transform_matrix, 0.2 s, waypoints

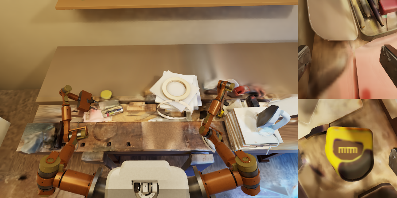R 548 -567 100, -16 -30 -94, -88 47 0, 70. L 603 438 61, 3 -64 -77, -100 -3 -1, 55. Camera -88 -22 1299, 52 2 -85, 0 -100 -2
right matrix: -0.442 -0.883 -0.161 0.548 -0.829 0.470 -0.304 -0.567 0.344 -0.001 -0.939 0.100; gripper: 0.070
left matrix: 0.016 -1.000 0.025 0.603 -0.766 -0.028 -0.642 0.438 0.642 -0.009 -0.767 0.061; gripper: 0.055

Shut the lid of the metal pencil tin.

right matrix: -0.441 -0.883 -0.160 0.548 -0.829 0.470 -0.304 -0.567 0.344 -0.001 -0.939 0.100
left matrix: 0.015 -1.000 0.024 0.603 -0.768 -0.027 -0.640 0.433 0.641 -0.009 -0.768 0.054
